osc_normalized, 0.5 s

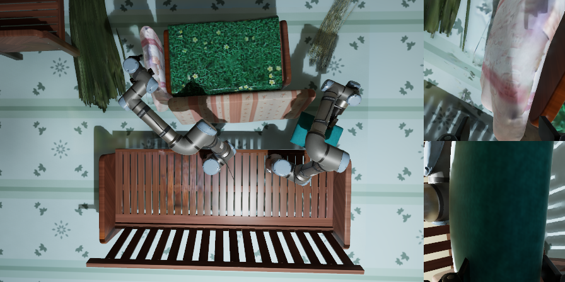R 279 -537 208, -78 28 -56, 53 -19 -83, 73. L 565 641 378, -1 7 -100, 46 -88 -7, 76. Camera 219 167 1898, -2 4 -100, 0 -100 -4

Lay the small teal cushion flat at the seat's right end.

[-0.101, -0.039, -0.119, -0.012, -0.003, 0.082, 0.17, 0.084, -0.016, -0.057, 0.002, -0.002, -0.072, -0.75]
